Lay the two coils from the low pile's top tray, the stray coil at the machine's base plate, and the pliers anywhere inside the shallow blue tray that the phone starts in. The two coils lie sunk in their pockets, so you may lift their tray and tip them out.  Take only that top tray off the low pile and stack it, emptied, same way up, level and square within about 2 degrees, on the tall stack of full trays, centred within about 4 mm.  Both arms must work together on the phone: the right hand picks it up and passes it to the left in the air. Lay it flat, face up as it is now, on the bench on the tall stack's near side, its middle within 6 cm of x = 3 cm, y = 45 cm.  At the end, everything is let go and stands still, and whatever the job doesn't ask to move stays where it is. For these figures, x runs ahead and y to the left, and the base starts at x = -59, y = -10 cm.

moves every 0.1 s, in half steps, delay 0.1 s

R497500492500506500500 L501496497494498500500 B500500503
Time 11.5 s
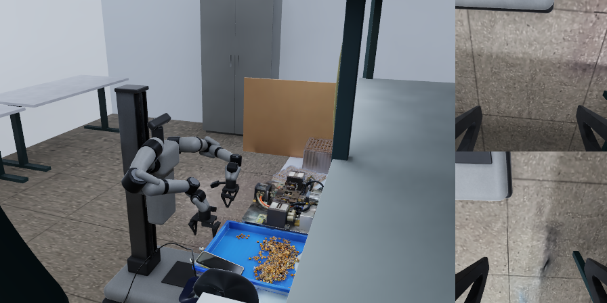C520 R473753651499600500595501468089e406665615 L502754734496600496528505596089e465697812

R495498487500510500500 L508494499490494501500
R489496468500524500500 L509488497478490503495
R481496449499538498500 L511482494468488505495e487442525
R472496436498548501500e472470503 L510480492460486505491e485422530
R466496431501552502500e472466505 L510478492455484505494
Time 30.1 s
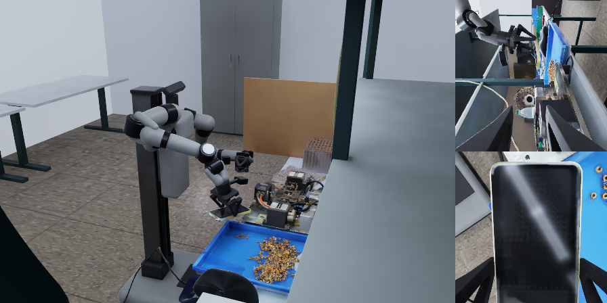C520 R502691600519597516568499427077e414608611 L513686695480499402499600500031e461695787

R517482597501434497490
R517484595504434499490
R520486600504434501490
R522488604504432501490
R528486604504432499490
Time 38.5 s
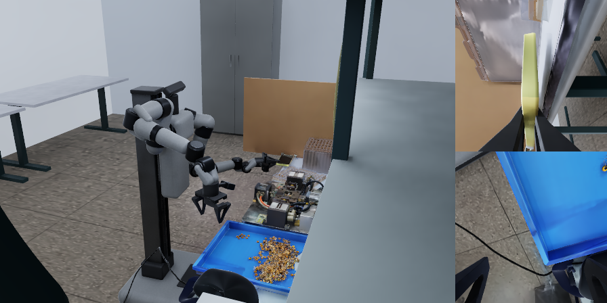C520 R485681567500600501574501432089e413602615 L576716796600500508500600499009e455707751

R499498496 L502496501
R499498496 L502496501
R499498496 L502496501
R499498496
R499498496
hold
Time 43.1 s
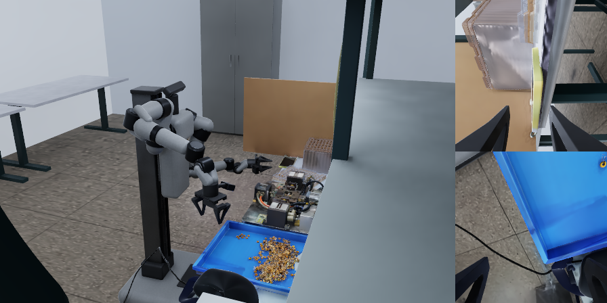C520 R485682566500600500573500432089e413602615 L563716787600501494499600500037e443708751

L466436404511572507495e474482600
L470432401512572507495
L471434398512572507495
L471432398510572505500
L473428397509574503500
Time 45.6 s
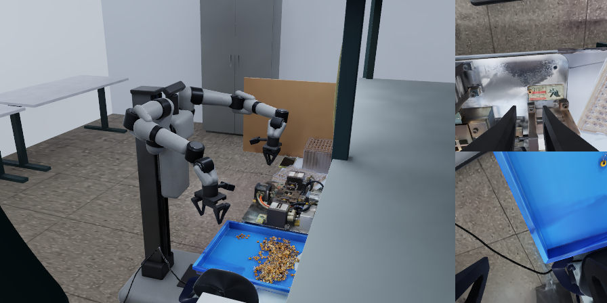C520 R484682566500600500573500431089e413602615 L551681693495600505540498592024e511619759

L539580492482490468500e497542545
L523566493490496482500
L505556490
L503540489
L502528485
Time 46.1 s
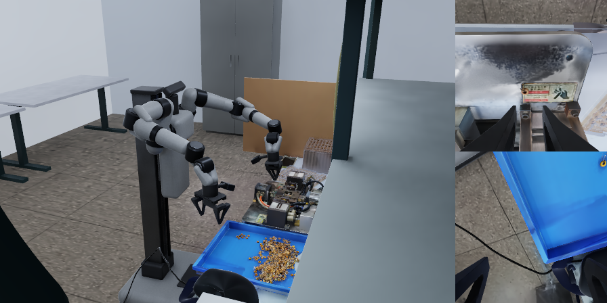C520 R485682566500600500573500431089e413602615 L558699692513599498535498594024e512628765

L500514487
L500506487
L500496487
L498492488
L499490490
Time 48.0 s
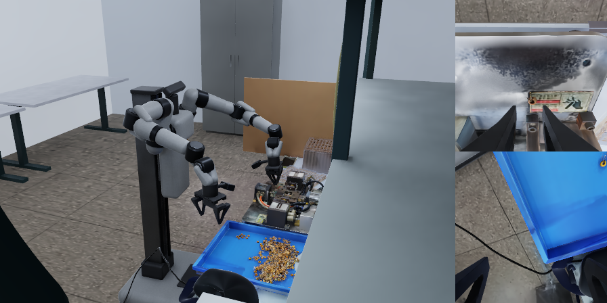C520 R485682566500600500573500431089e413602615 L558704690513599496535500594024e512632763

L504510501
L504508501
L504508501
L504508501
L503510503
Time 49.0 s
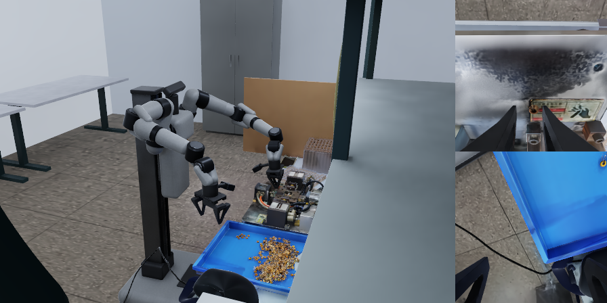C520 R485682566500600500573500431089e413602615 L559708689513599495535500594024e513635762

L501508504
L503510503
L501510502
L500500500
L500500500
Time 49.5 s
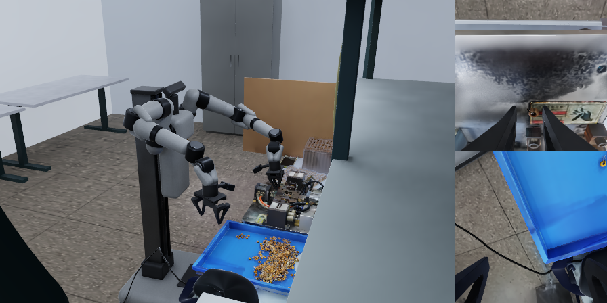C520 R485682566500600500573500431089e413602615 L560709689513599495535500594024e513636762

L501500502
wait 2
L500498506
L499500509
L498500507500500500476
L499498504500500500476
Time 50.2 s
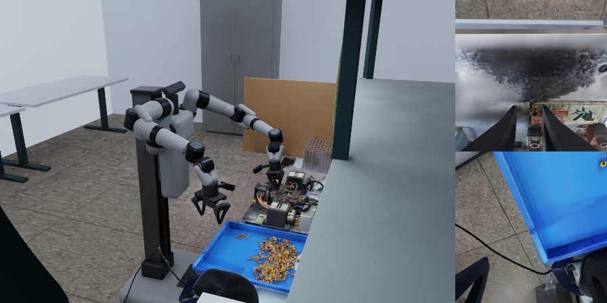C520 R485682566500600500573500431089e413602615 L560709689513599495535500594018e513636762

L502500506500500500488
L499500504500500500493
L499500502500500500493
L499500502500500500493
L496478501
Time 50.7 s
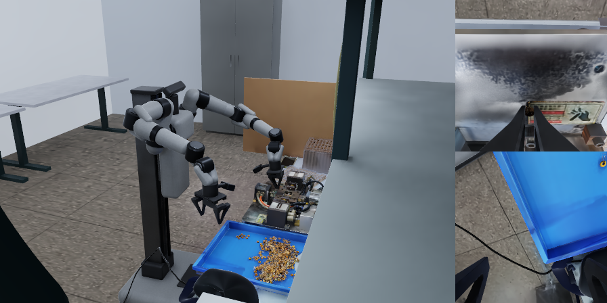C520 R485682566500600500573500431089e413602615 L560709690513599495534500594008e513635763

L494456502
L493422504
L492402507
L486404496
L482418489
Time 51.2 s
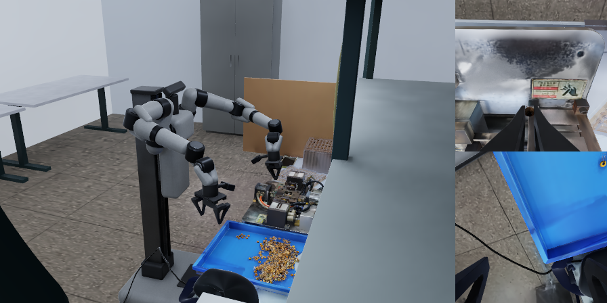C520 R485682566500600500573500431089e413602615 L557695690512599494534502594008e512628765

L461442455500504494493
L445458425498504488493
L432476402498506488493e509504468
L425486385496508489493e514514450
L424494381495508489493
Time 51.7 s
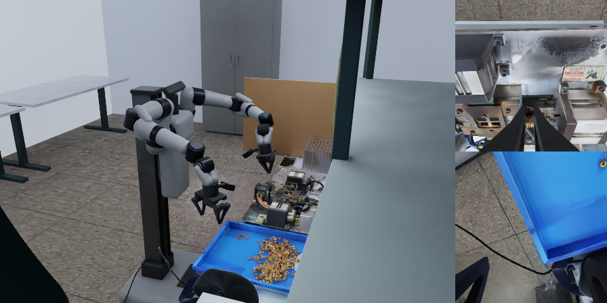C520 R485682566500600500573500431089e413602615 L546684675519598492537500593008e511623761

L426496382496506489493
L427504384497506490493
L428508380497508490493
L432522381497510490493
L437534383498510492493
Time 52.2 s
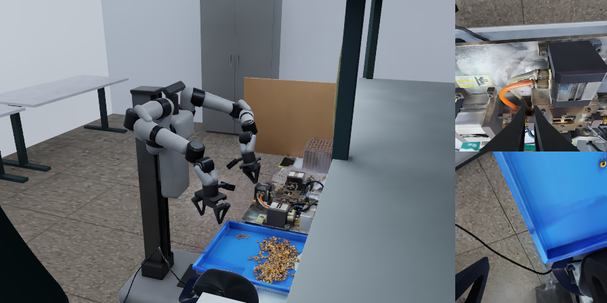C520 R485682566500600500573500431089e413602615 L529684646527595487542501591008e513627742

L437542383498510494493e477518392
L436542381496508495493e467516387
L438536387496508495493
L440532393496508495493
L451528415497508497493
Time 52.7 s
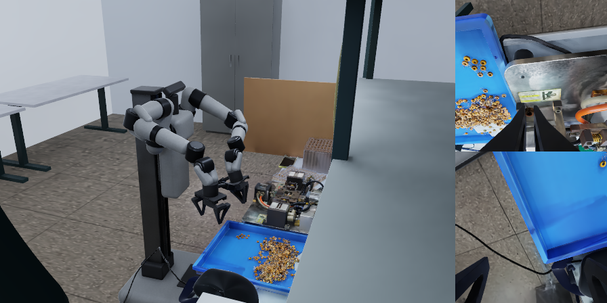C520 R485682566500600500573500431089e413602615 L516695619531594483548500588008e507633718

L455524430498508499493
L473512452
L483512472
L490504486
L497502497
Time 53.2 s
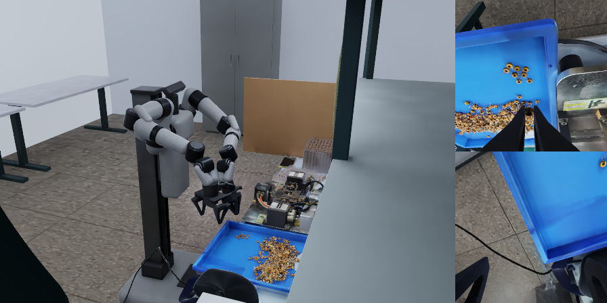C520 R485682566500600500573500431089e413602615 L509699606531593481550501587008e499635705

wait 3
B505502494
B509505488
B513507483
B515509482
B516511481
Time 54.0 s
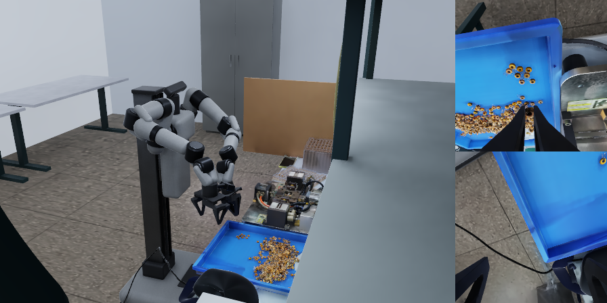C520 R484682565500600500572500430089e413602615 L509700605531593480552501585008e500635703

B516511481
B516511481
B516511481
B516511481
B516511481
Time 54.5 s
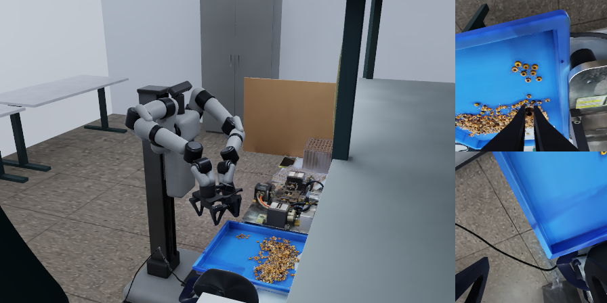C520 R482682564501600500568500427089e414602618 L509700603530593479556501583008e506635701

B516512481
B516512481
B516512481
B516511481
B516511481
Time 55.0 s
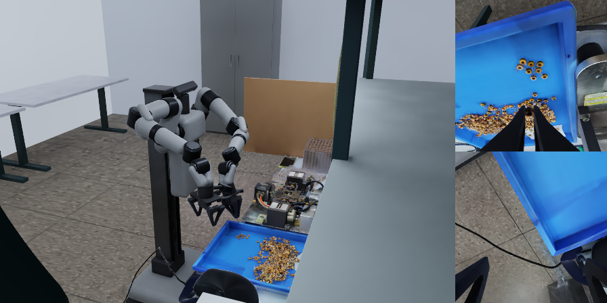C520 R480682563501600500564500423089e415602620 L509700601529593477560501580008e511635699

B515511481
B515511481
B515511481
B516511481
B516512481
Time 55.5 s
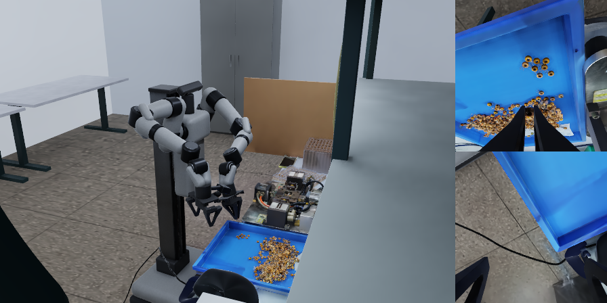C520 R478682562501600500560500420089e416602623 L509700598528593476564501577008e515635697

B516512481
B516512481
B516511481
B516511481
B516511481
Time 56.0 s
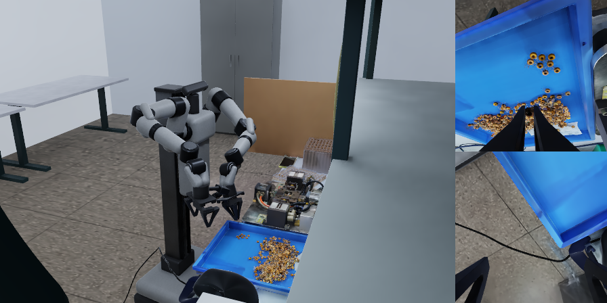C520 R476682562501600500556500417089e417602625 L509700596526593475568501573008e520635694

B515511481
B515512481
B515512481
B516512481
B516511481
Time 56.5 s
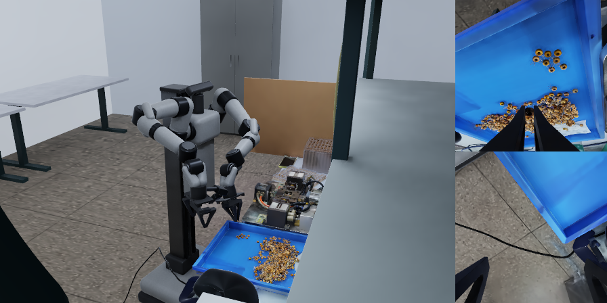C520 R474682561501600500552500415089e418602627 L508700594525593473572501570008e525635691

B516511481
B516511481
B515511481
B515512480
B515512480
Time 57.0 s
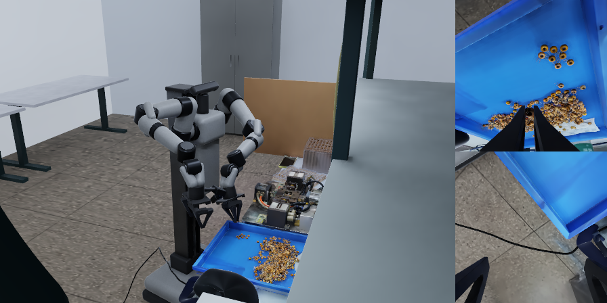C520 R472682561501600500548500412089e420602630 L508700592524593472575501566008e529635688

B516512481
B516512481
B516511481
B516511481
B515511481
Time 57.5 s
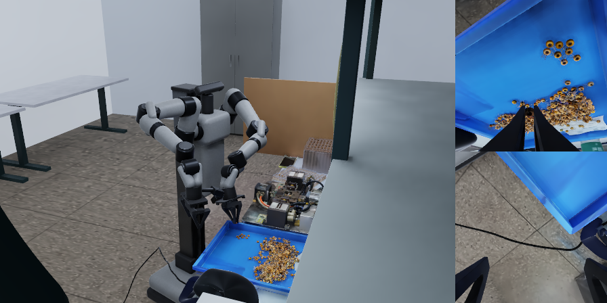C520 R470682560501600500543500410089e421602632 L507700589522593471578501562008e534635684

B515512481
B515512481
B515512481
B516512481
B516511481
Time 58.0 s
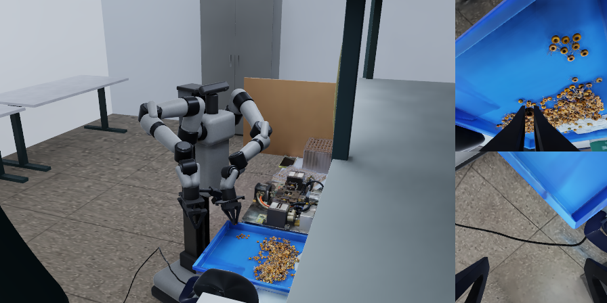C520 R468682560501600500538500408089e423602634 L507700587521593470581501558008e538635681

B516511481
B511509487
B507506492
hold
hold
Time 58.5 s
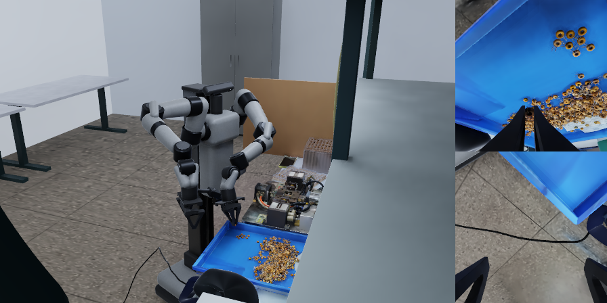C520 R467682560501600500535500406089e424602636 L506700586520593469584501555008e541635678

hold
hold
L500508500
L500520500499502499493
L500544500
L501562501
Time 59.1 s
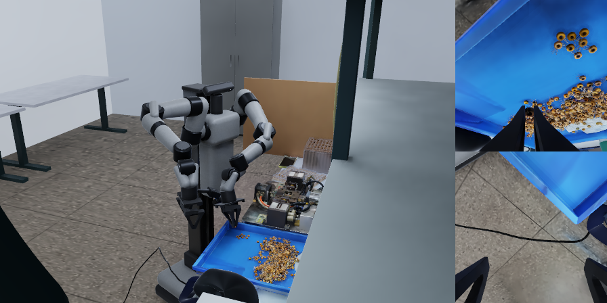C520 R467682560501600500535500406089e424602636 L506703586520593468584500554008e540636678

L501566501
L499560499
L494538497
L493524498
L494506497e499514501
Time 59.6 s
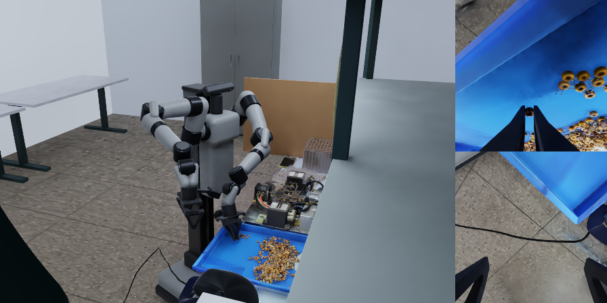C520 R467682560501600500535500406089e424602636 L507717586520593469585499553008e538642677

Le503512503
hold
L499494499
L500494497
L500494497
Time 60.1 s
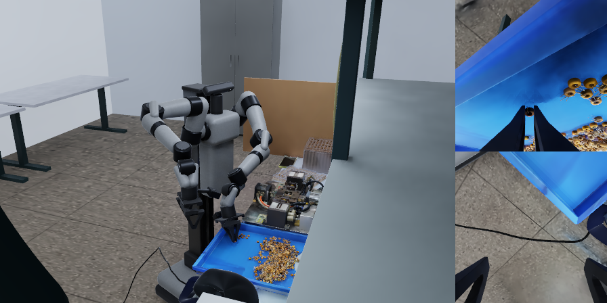C520 R467682560501600500535500406089e424602636 L506718586520593468585500553008e537644677

L501494499
hold
hold
L500498500500500500515
L500498500500500500515
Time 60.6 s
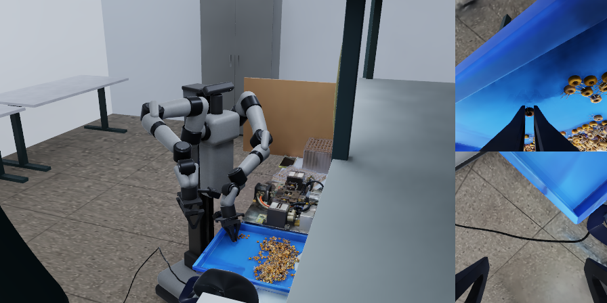C520 R467682560501600500535500406089e424602636 L506717586520593468585500553008e538644677

L503478503500500500513
L503460506
L507426510
L510404516
R508496503499494501500 L518396519
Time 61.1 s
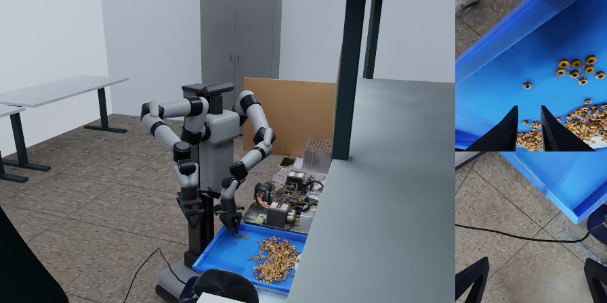C520 R467682560501600500535500406089e424602636 L506708588519593468585501553021e542641679

R518496505497488503500 L522402523e543466522
R552490514493468504488 L536416535501496499500e550468530
R583486523490448507488 L546426545504494502500
R604482528487438507482 L573446568508488506500
R598484528489438508490 L593458583513482510500
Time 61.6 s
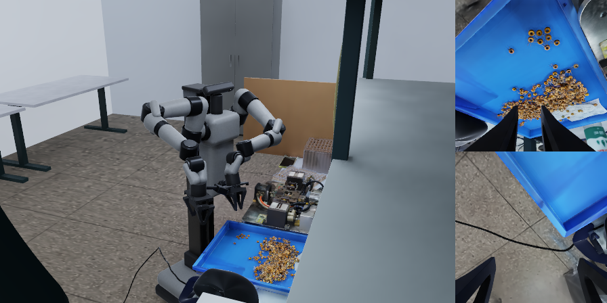C520 R476680562498600494555496417074e425602635 L511686597518594470584501554021e555633686

R591486529489440508484 L611474598515478510500e582448591
R593484527489440508490 L617480601515478510500e572436600
R596484527486440508484 L614476601513480510500
R596484527486440508490 L610480603514480512500
R597482529487440507484 L610478603515480513500
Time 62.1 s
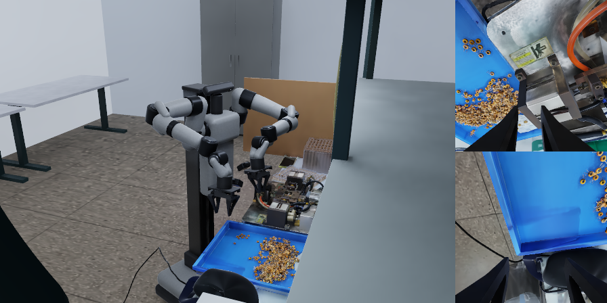C520 R497678569496598482589496454048e431602632 L536679620511598485574502567021e572623708

R598480527487440507490 L608476604515482513500e525442607
R597480532487440507484 L607480608514482512500e512436605
R595484536487440507490 L604480608513482510500
R591488540489440503490 L598492614510468507500
R588488546490440498500 L591500615506456506500
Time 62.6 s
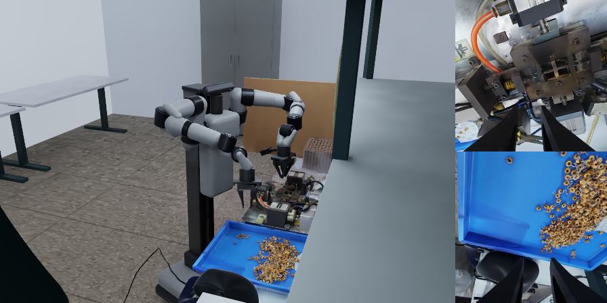C520 R520675577501596472600500505024e440604627 L561674646502600498562501579021e577613734

R584492553492440497500 L585508621503446503500
R581496558494438497500 L587510622501440501500
R581500570496436496500 L582512626501440501500
R578504572496438496500 L581514625500440500500
R573506574497440497500 L581514625500440500500
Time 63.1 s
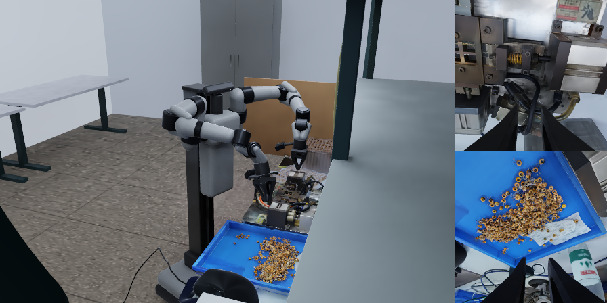C520 R539674589520594471584499554021e448606624 L582677675500600501520499598021e571606761

R576504574497440497500 L578514625499438501500
R576504574496438496500 L578516622499438501500
R575506575496438496500 L575520622500438500500
R572506575497440497500 L569536606500442500500
R573506576497440497500 L560550595500442500500
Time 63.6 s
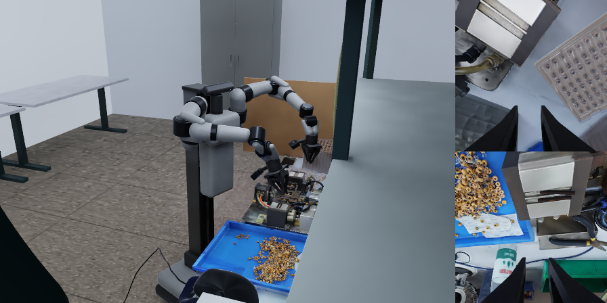C520 R557675606536592482546500589021e459611620 L601681704500600501470500595021e559602778

R567516564499446496500e560556484 L544566574499448501500
R558530549500456497500e557562487 L531570559499454501500
R540544531500476500500 L524572546500458503500
R531546520501492501500 L519574540501460501500
R523536503 L514564529501468501500
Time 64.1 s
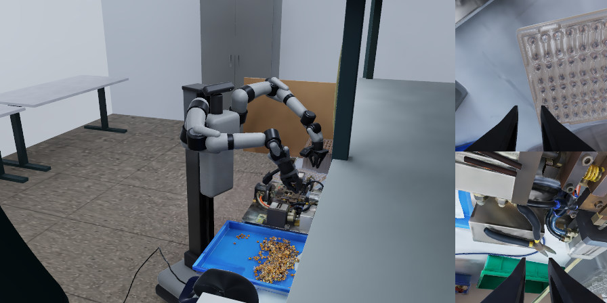C520 R571681619542591495511500599021e471623618 L612696719501600500433500575021e558604781

R517532498 L507554519500476503500
R514522500 L507536513499484501500
R510514502 L504526513500488500500
R507504502 L500514508500494500500
L498508504
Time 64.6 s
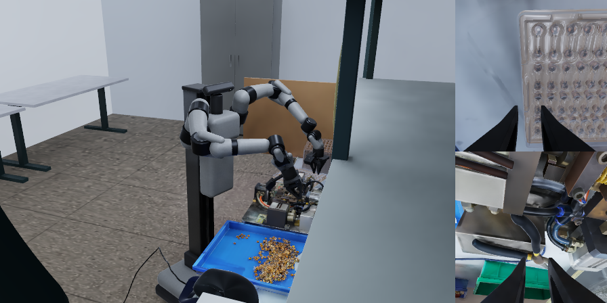C520 R574687618542591495512500599021e475627618 L614705723500600500422500563021e561606779

L500506503
L500506503
L498506504
L497504503
L497502503
hold
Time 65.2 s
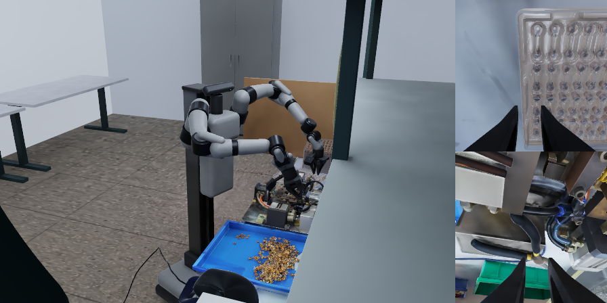C520 R574687618542591495512500599021e475627618 L614706723500600500422500563021e561607779

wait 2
L501502499
L503506500
L503508500
L501506501
L503506500
L503506500
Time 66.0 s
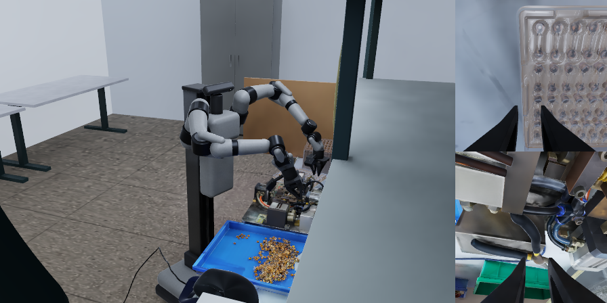C520 R575687618542591495512500599021e475627618 L614707724500600500422500562021e562607778

L503508500
L504508499
L503504500
L503502497
L504504499
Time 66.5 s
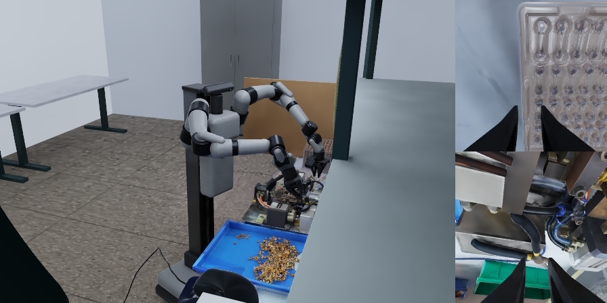C520 R575687618542591495512500599021e475627618 L615710724500600500421500562021e563608777

L504506499500500500500
L504506499
L504502496
L503504497
L504506499
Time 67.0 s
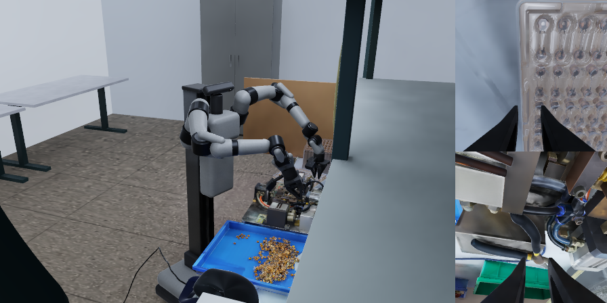C520 R575687618542591495512500599021e475627618 L615712724499600501421499561021e564609777

L504506499
L504506499
L503504494
L504506496
L504506496
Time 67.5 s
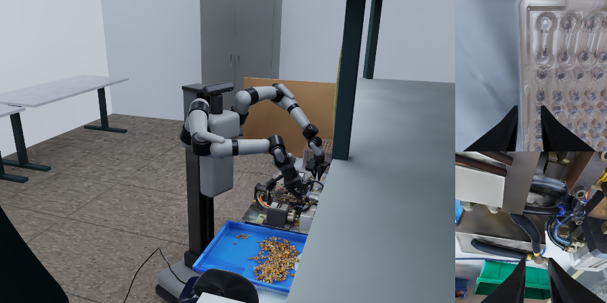C520 R575687618542591495512500599021e475627618 L615714725499600501421499561021e565610776

L503504497
L502502496
L502502496
L502506496
L500500500
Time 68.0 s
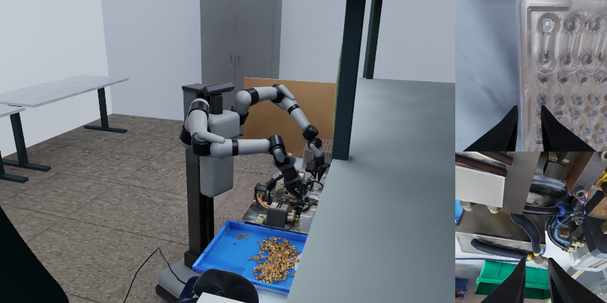C520 R575687618542591495512500599021e475627618 L616716724499600500421499561022e566611776

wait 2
L500496497
L500494497
L499492499
L499490499
L500490500
L499492499
L499494496
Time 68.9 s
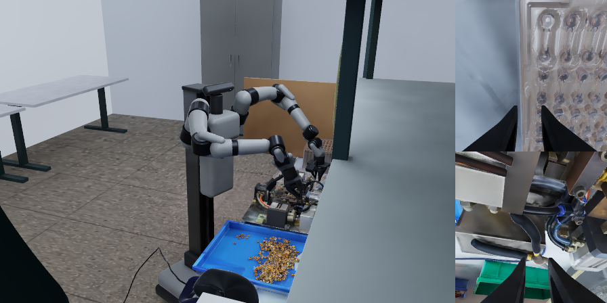C520 R575687618542591495512500599021e475627618 L616715725499600500421499561022e566611776

L499494496
L500494497
L500496497
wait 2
R503500500
R506504500
R507506502500502500500
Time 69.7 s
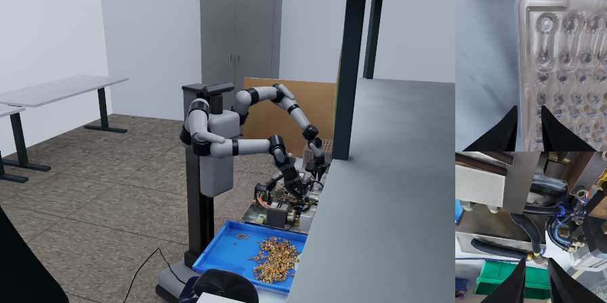C520 R575687618542591494512501599021e476627618 L616715725499600500421499561022e565611776

R508506503
R508506500500504500500
R508506500
R506506503
R507508504501502501500
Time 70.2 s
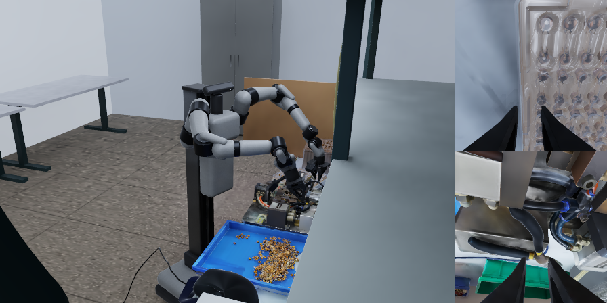C520 R577688618543590493513501599021e477628618 L616715725499600500421499561022e565611776

R507508502
R506508503
R503508503501502501500
R503508500
R504510499
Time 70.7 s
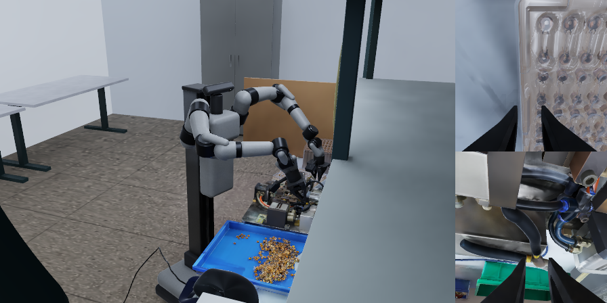C520 R579689618542591493514501599021e479629619 L616715725499600500421499561022e565611776

R504510502
R503508503
R503508500
R504510499
R504512499
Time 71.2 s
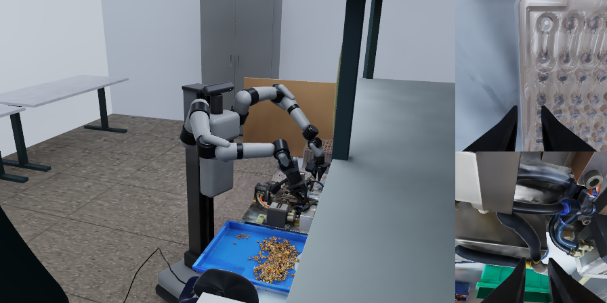C520 R580691618542591493515501599021e480630619 L616715725499600500421499561022e565611776

R503512500
R503510500
R503506503
R501506501
R503508500
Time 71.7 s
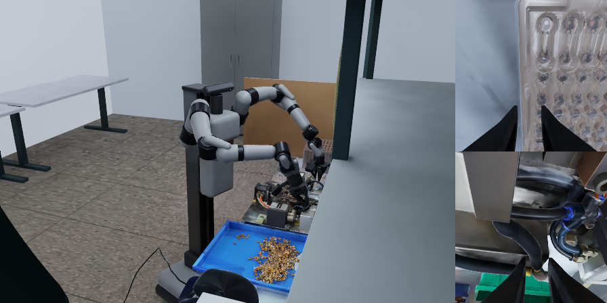C520 R580693618542591493515501599021e481632619 L616715725499600500421499561022e565611776

R500508500
R500500500
hold
hold
hold
R500500500500500500479
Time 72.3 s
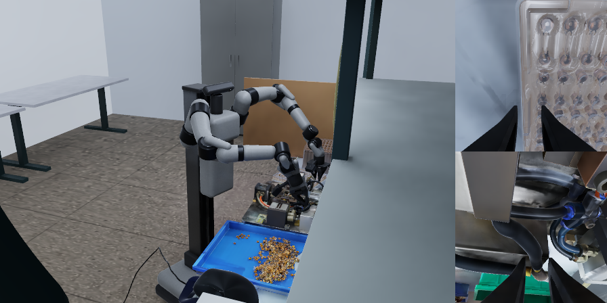C520 R581694618542591493515500599021e481632619 L616715724499600500421499562022e566611776

R500502500500500500479
R499502499500500500490
R500502497500500500490
R500500497500500500490
hold
R494468497
